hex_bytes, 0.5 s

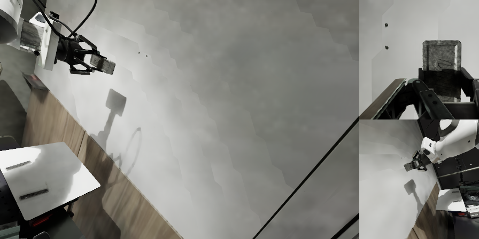R -309 76 618, 74 -2 67, 2 100 1, 50. Camera 522, 11 24 96, 90 -43 0

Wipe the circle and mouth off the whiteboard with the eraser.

7F6803804800800800E43
